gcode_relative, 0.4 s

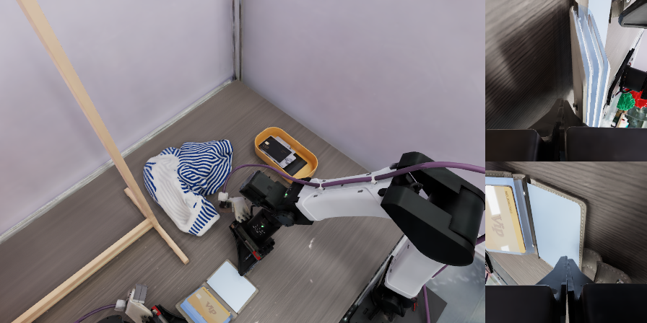R 274 -123 27, 16 70 -70, 2 -71 -71, 0. L 255 17 18, 4 -86 -51, -4 -51 86, 0. Camera 148 6 759, 38 -39 -84, -71 -70 0

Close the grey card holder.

T1 G91 G1 X0.8 Y-0.2 Z-10.0 A0.0 B-0.1 C-0.1 S0.0
T2 G91 G1 X-1.7 Y-3.1 Z6.0 A1.2 B-0.2 C2.6 S0.4
